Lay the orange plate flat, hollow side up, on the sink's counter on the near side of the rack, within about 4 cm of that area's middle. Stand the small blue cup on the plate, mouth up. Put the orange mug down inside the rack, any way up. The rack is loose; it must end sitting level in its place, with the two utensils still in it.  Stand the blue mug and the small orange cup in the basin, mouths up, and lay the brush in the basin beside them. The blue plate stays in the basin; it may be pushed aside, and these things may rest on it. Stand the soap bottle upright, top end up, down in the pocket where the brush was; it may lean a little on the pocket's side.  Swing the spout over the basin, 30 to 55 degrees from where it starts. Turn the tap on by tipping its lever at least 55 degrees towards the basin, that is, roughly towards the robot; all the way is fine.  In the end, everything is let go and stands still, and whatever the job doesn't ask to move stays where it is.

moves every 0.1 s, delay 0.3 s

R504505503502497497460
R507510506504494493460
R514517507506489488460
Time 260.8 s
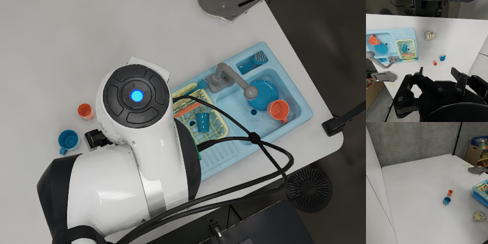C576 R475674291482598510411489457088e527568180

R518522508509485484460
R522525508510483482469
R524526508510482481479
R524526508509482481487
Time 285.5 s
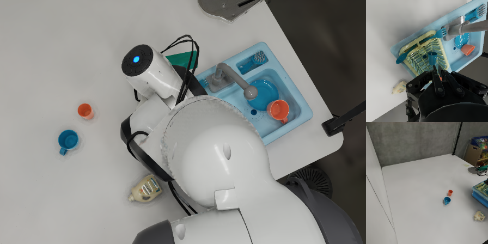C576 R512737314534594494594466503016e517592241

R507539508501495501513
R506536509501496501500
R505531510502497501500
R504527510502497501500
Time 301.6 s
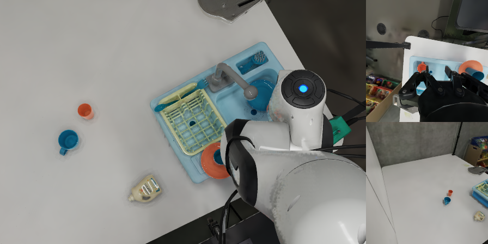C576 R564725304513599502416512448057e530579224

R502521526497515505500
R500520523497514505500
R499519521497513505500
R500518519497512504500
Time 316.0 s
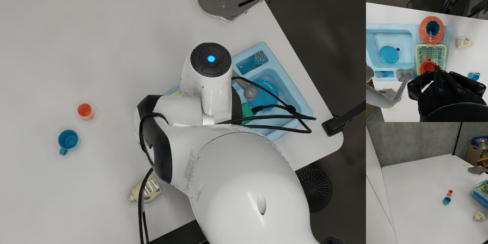C576 R508729311495600497414494449005e520582229

R497539505503501497495
R498534507503501497495
R500524509503501497495
R500521508503501497495
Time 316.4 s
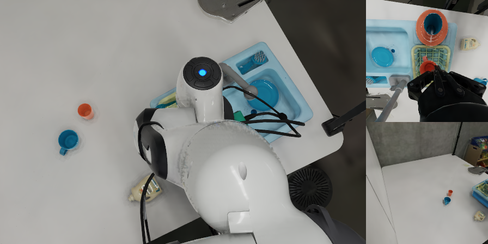C576 R507740309497600497414496449005e518587236

R500518507503501497495
R500518506503501498495
R499518505503502498495
R499518505503502498495
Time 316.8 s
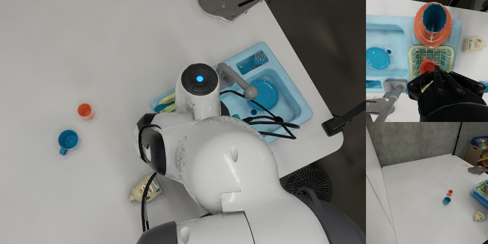C576 R508745309498600497414497448005e518590239

R499517505503502498495
R499517505503501498495
R499515505503501498495
R499512506503501498495
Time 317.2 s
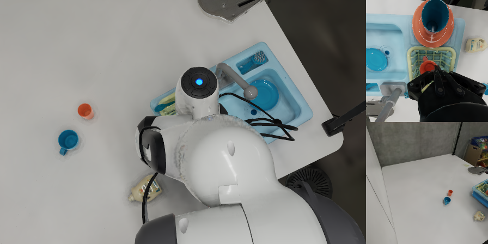C576 R508748309498600497414497449005e517592241

R499510507504501498495
R499508507504501498495
R499507507503501498495
R500507506503501498495
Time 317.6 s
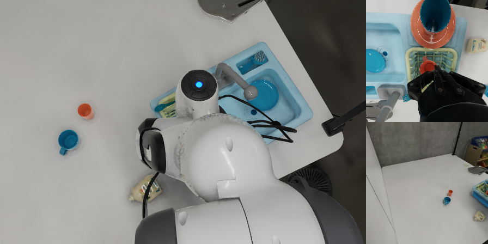C576 R508750308498600497414497449005e517593242

R500506505502501498495
R500505503
R500503502
hold
